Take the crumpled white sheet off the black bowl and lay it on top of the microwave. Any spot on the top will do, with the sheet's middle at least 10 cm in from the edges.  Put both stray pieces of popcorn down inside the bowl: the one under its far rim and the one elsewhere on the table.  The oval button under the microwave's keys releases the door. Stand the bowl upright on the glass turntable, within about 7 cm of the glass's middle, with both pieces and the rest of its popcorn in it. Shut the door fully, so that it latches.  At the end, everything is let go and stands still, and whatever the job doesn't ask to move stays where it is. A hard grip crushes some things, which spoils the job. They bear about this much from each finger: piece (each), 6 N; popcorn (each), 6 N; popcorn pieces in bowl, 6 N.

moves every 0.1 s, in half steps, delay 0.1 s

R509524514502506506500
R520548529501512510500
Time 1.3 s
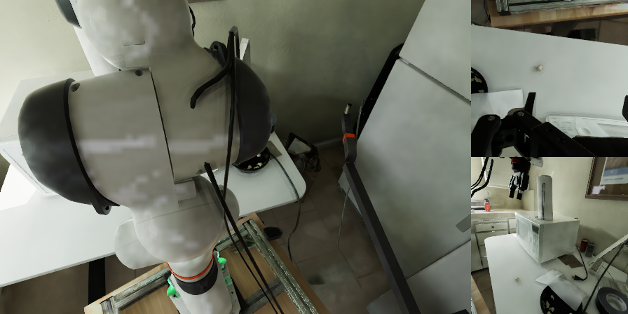C548 R448608391508597475408497461089e483544297

R528572542502518514500
R524566537502516514500
R522570537503516516500
R521572540505516517500
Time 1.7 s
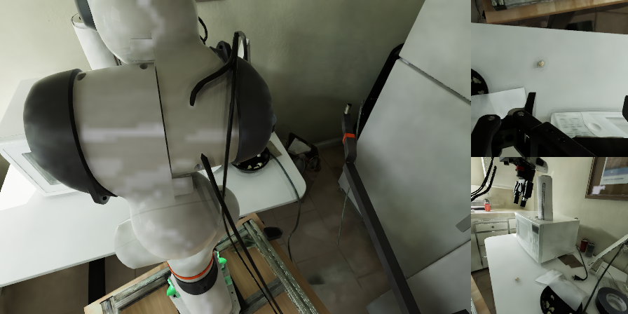C548 R452616396502597475406493468089e483543298

R522578545506518519500
R519564534505514517500
R521566535505516517500
R521568540505516517500
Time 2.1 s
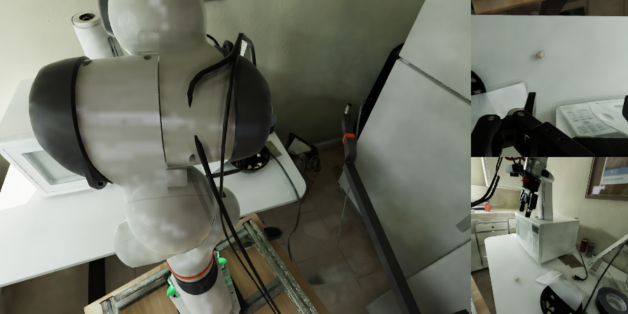C548 R455626402493597477404487476089e483543301

R524576545508518519500
R520564536505514515500
R522566537507514517500
R521568542507516517500
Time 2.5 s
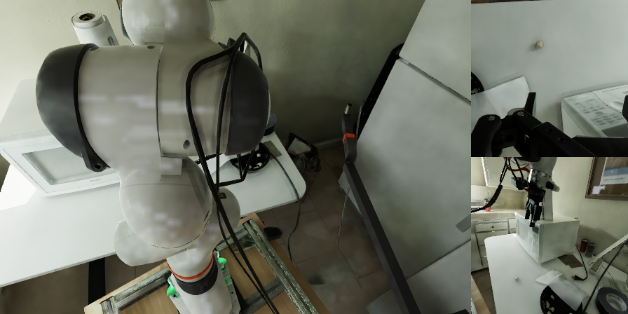C548 R459635407485597480403481484089e483542305

R526576549510518518500
R522564537507514515500
R525566538507514515500
R526570542509516514500
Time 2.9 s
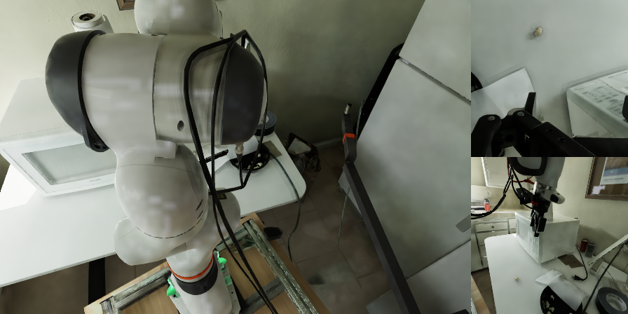C548 R462644412477596484404475491089e482542309

R528576550511518515500
R525564538508514512500
R528568537509516514500
R529570539511518515500
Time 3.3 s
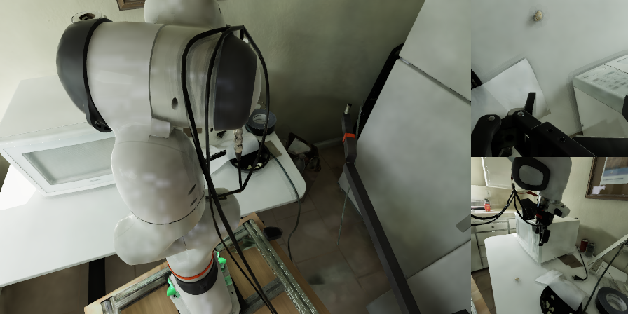C548 R466654419469594489405469498089e480542317

R533580544514522517500
R528562531510516512500
R531568526512520513494
R531572526515526516494
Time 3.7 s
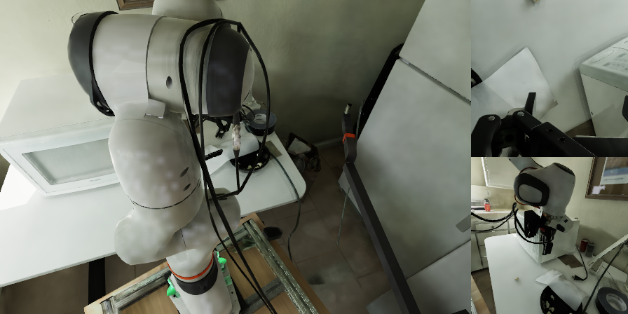C548 R469664424461592496408461506088e479543324

R532566522515524516495
R540574513518528517494
R541578510520534519494
R542582501525538519487
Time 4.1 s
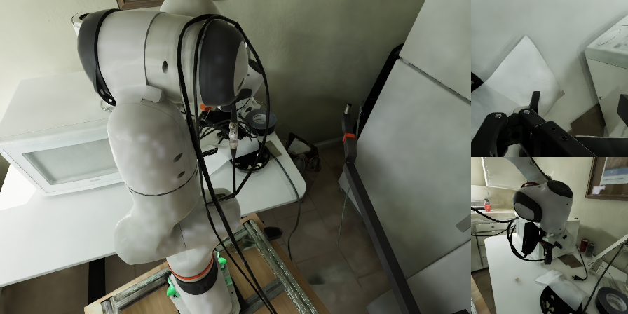C548 R473674427452587509414451516079e477544331

R546584492525540519492
R545578484526540517486
R544572480528540514492
R543566476528540514485
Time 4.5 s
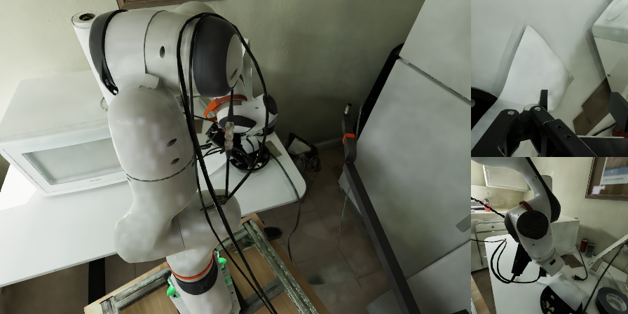C548 R477686427445578530426438526063e476546339

R541562470529540514491
R529540478522528510493
R526534477521526508491
R522526483521524508491
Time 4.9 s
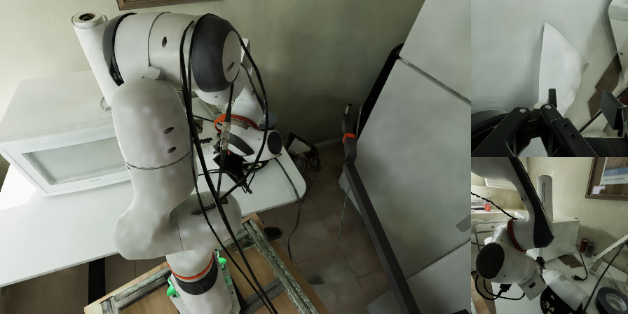C548 R482695423448570548435430531051e476548345

R519522481521524508493
R516516483516516505500
R516514485516514503491
R515510487516514503491
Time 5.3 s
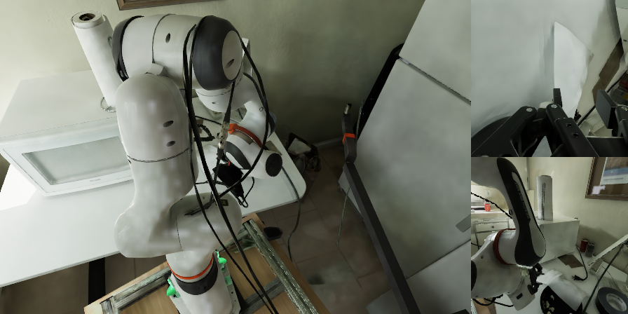C548 R484699421451563560442425532041e476551350

R513510488514514504492
R514510485514514504500
R514510485513514502500
R515510487513514502500
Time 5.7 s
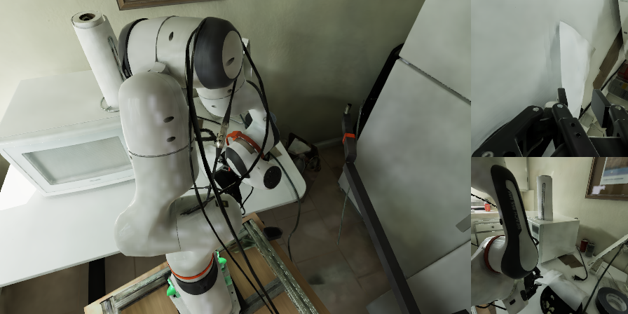C548 R485701419454559566446422532033e477553353

R513508488513512502500
R510504491511508501500
R508500493506506500500
R507496496506504498500
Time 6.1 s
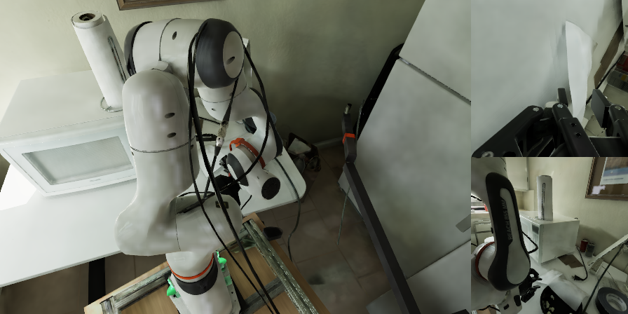C548 R486703418456556570449420532032e477554356

R506494498
R504492499
R504494499
R503494497
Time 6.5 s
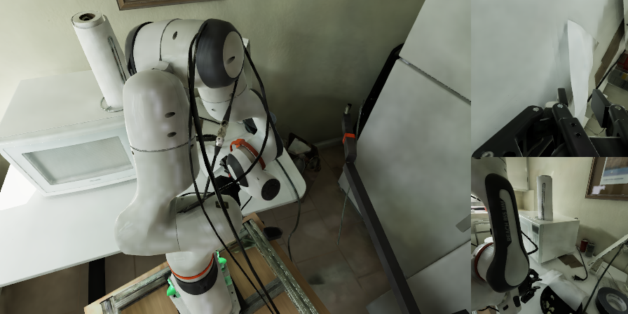C548 R487703418457555571449420531032e478555356

R503494497
R500496500
R498496501
R496496501
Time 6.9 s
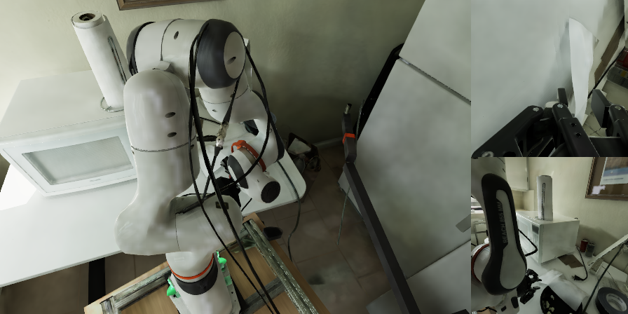C548 R487703417458555572449420531032e478555356

R496496501
R496496501
R498496501
R498496501
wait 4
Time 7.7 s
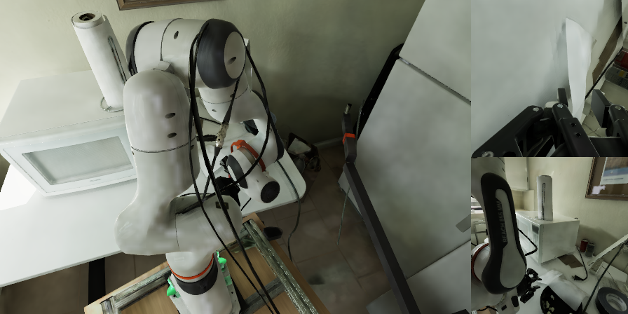C548 R487702418457554573449419530032e478554356

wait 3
R493512517
R483522534
R478532549
R478544557
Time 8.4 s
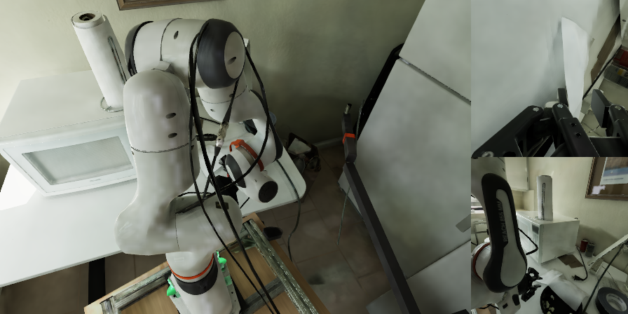C548 R486702419458553574450419530032e478554356

R483548547495496497500
R487550538493496498500
R493530525493496498500
R497508516494498500500
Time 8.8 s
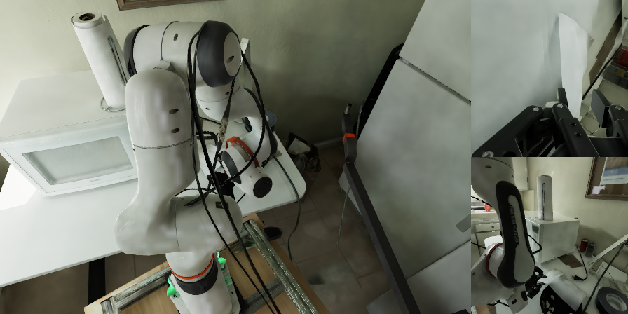C548 R482704426458552574450419529032e476557360

R499490511494498500468
R500476508494498500468
R499448509494498502471
R496426508494498502482
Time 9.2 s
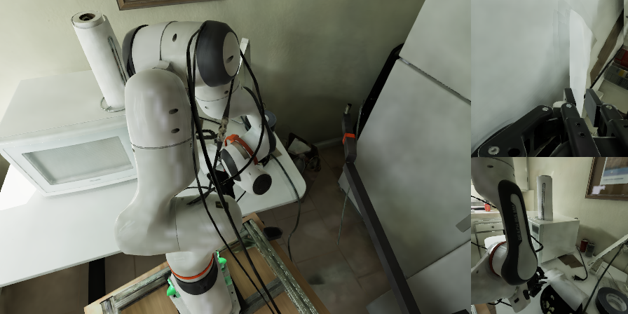C548 R482703427458553574448419529014e476556358

R494404506497498503492
R490390501
R487376492497496503500
R486364481497494505500
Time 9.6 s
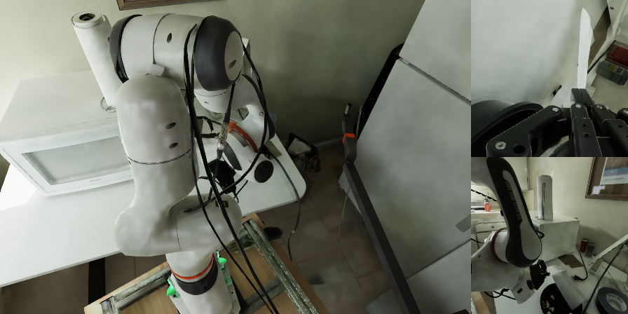C548 R483694429458554573448420529004e477550348

R484352469497492505497
R483342459500490506497
R483338453500490506497
R484334448502490506497
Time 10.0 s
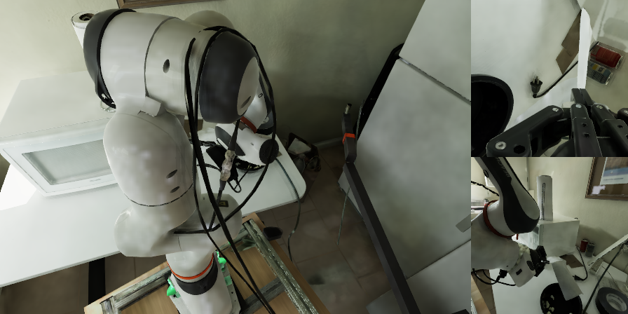C548 R483672427455556570445421528004e481543320

R484336448502490506497
R483338447502490506497
R481342445499490504497
R481350445499490504497
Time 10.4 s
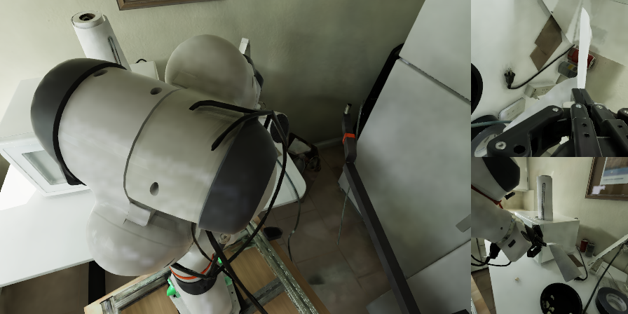C548 R483648422451555568444421524004e483546288

R476354444498490507497
R476360443494488508497
R476364444492486507497
R480364448492486507497
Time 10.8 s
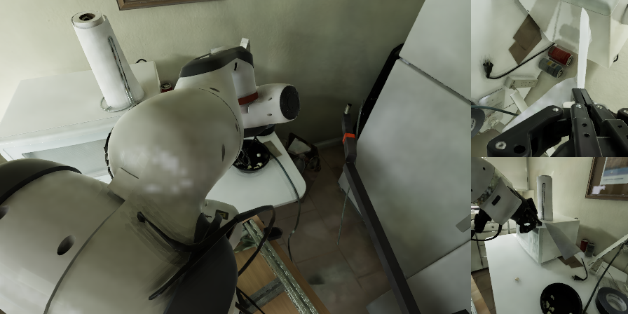C548 R482624415448553567443420518004e474555267

R484408463489490505497
R487452479489494505497e481506493
R488492489487496506497
R490512495485496505497
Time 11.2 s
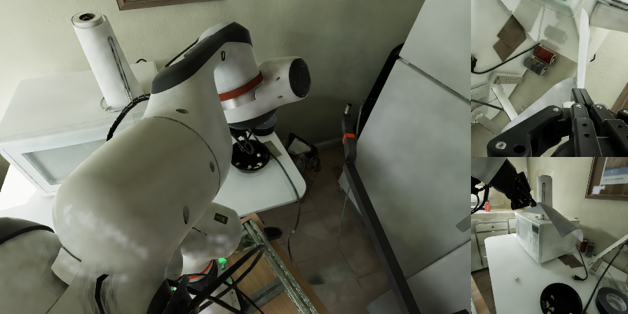C548 R481608410446552566442420515003e468562258

R491516497485496507497
R491516499485496507497
R496512501487496504497
R501508504490498503497
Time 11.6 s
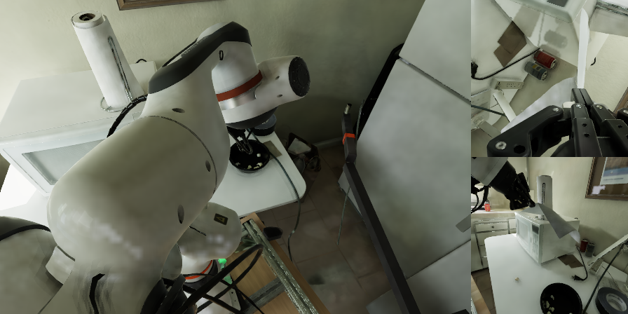C548 R480609409444553564443420517003e467561259

R504502505
R501500504
hold
hold
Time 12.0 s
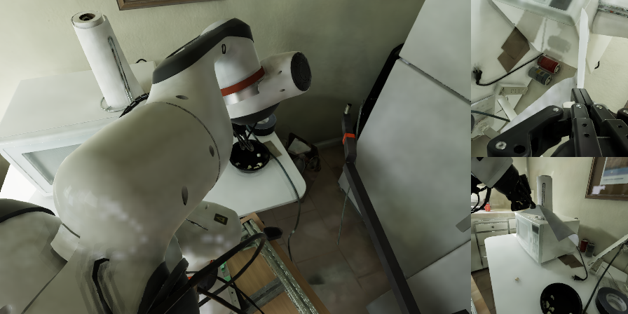C548 R480610410443555562444420520003e468559261

R497496497
R497496497
R497496497
R497498497
R497498497
R497498497
R497498497
hold
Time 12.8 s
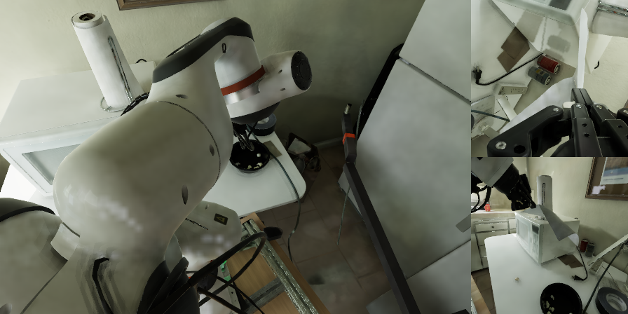C548 R480610410443555562444420519003e468559261

hold
R497504499
R497504499
R499504498
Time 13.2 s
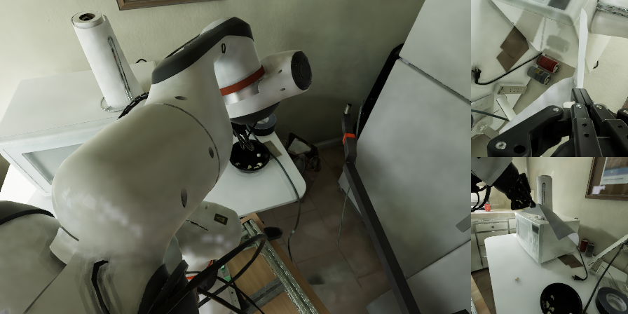C548 R480610410443554562444420519003e468559261

hold
hold
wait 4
R471496494497498497497
R444490488494498495497
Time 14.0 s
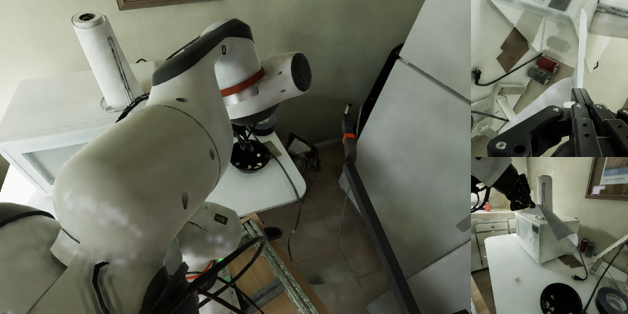C548 R480610409443554562444419519003e468560260

R417486482493498492497
R430488482493500492498
R426488479493500492498
R425490475493500492498
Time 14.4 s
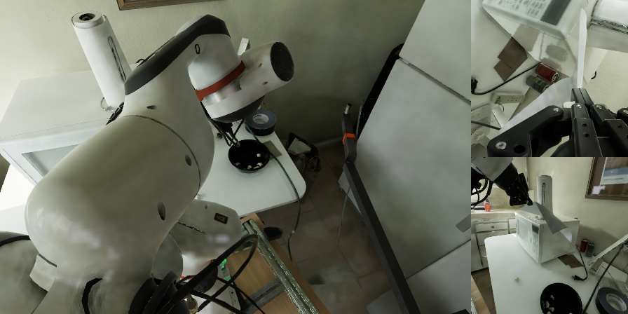C548 R471608408443557559442421521003e466563257

R414490474493500490498
R431492480493500492498
R428492478493500492498
R424492478491500492498
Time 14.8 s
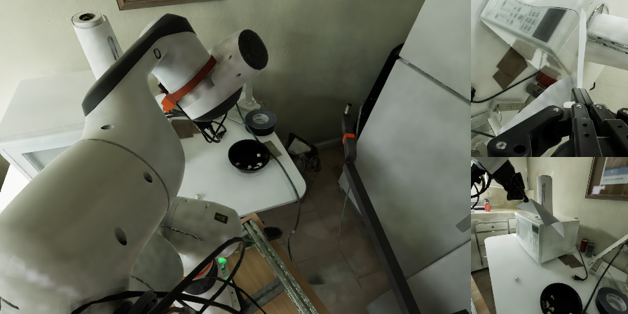C548 R459606405446562557438425523003e463568252

R411490475491498492498
R427492481494500494498
R425490481494500494498e469524487
R419488481492498494498e467522489
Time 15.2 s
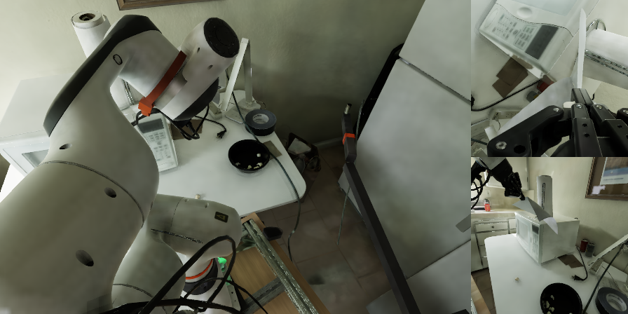C548 R448604401448567554435429526003e461573248

R407486479492498494498
R424486486492498496498
R420482485492498496498
R412482486492498496498
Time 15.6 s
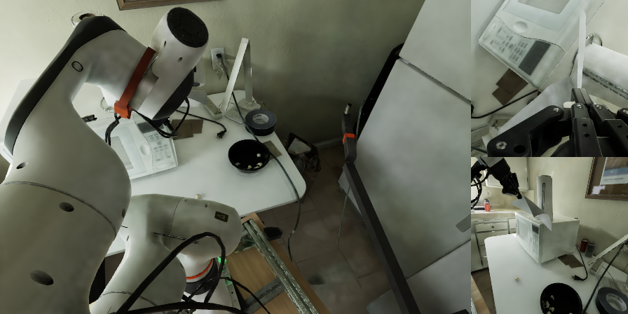C548 R438603398451571551432432528003e458576246

R398480483490496495498
R416484486492496496498
R414484487491496497498
R409484484491496497498
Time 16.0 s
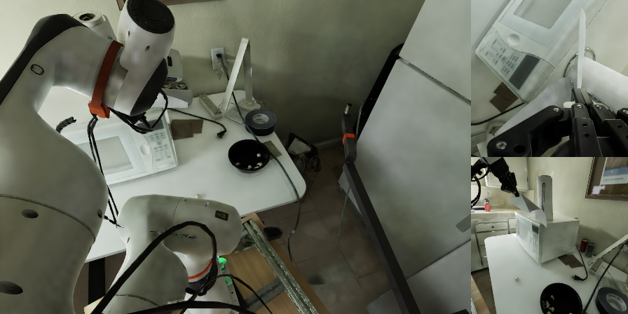C548 R427601395454574549429436529003e458578245

R396482482490496495498
R412486487491496497498
R410488488490496495498
R406488487488496495498
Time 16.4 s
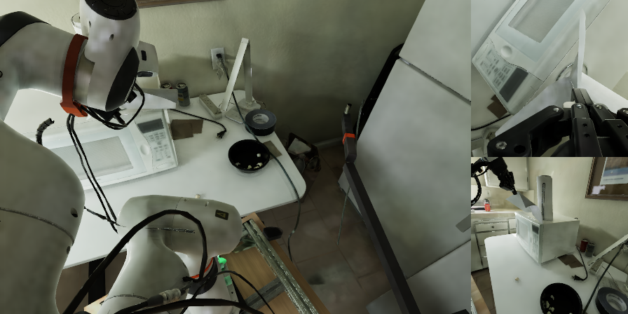C548 R417599392456576547427439531003e457578245

R393488485486496496498
R407490491487494498498
R403490492486494496498
R399490492484494497498
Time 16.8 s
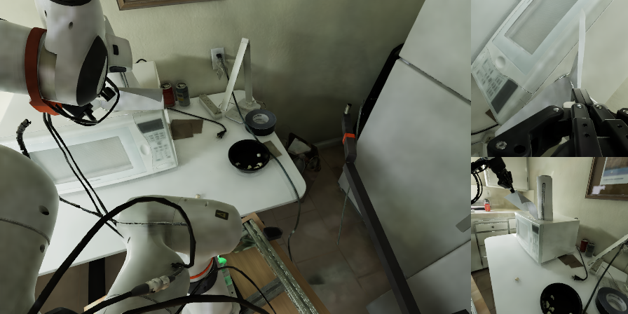C548 R406597389459579545425443533003e455578246

R388490489484494495498
R408494493486494496498
R406494494486494494498
R404492494486494494498
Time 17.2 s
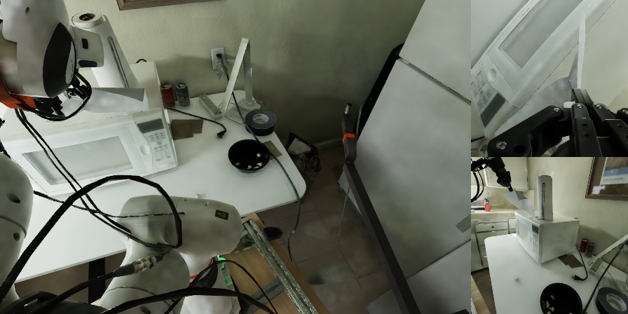C548 R394595385461582542423446534003e454576248

R395490493483494493498
R414494500486496494498
R412494500485496492498
R408494499484496490498
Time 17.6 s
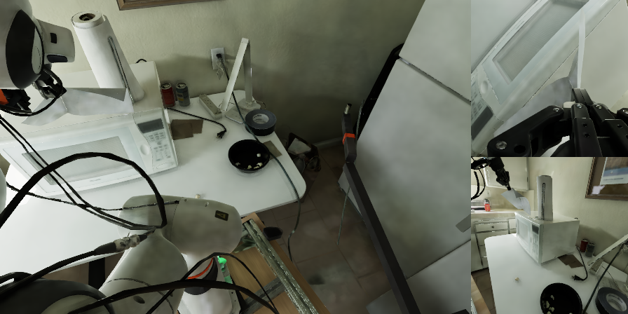C548 R382593382463584539421449534003e451573251

R396490495484496490498e466446565
R413492498485496492498e470452559
R410494501486496494498
R405494504486496494498
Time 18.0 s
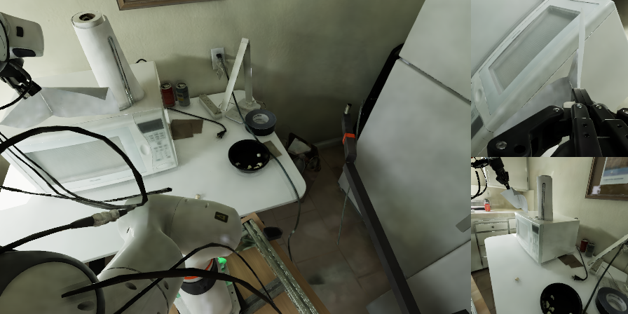C548 R371591380466587536419453536003e448570255

R392492504485496492498
R412496506486496494498
R409496518489500497498
R406496529490502501498
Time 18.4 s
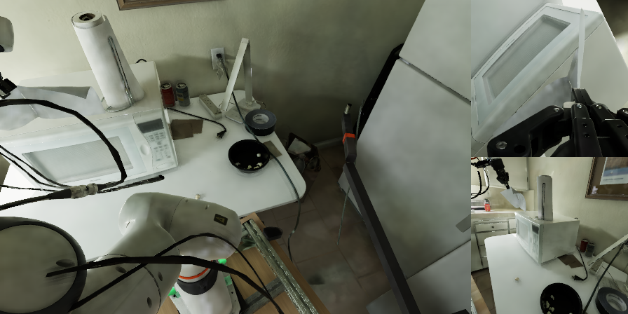C548 R360590379469589534418457538003e444567260

R396498535492504502498
R411498532492502502498
R414500548498506507498
R415500562504510511498
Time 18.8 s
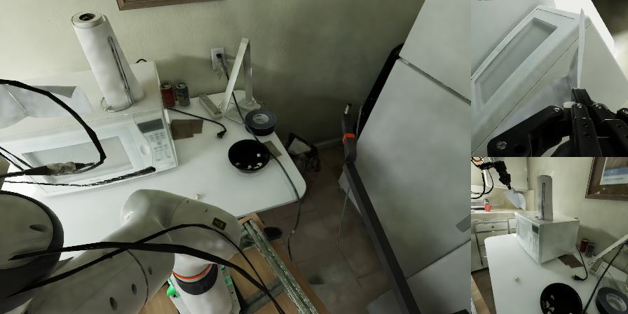C548 R350590381471589535419458541003e437565265

R408504575507512515498
R423504562504508513498
R429508568505510517498
R432508578508512520498
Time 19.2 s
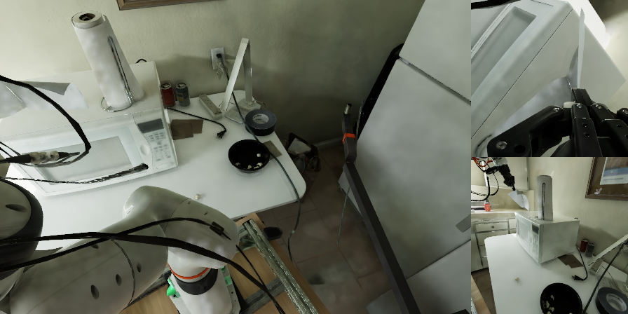C548 R341591390471586542424453545003e431566270

R431510588512516524498
R436514597515518522498
R442516602519520521498e439526540
R447516600521520521498e439532538
